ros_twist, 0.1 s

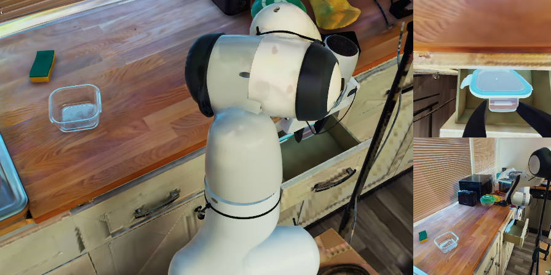R 333 -395 160, 7 3 -100, 6 -100 -3, 49. Camera -287 216 1212, 55 -28 -79, -45 -89 0

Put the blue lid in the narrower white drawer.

twist: {linear: {x: -0.064, y: -0.006, z: -0.121}, angular: {x: 0.01, y: 0.09, z: 0.00}}
gripper: {position: 0.043}
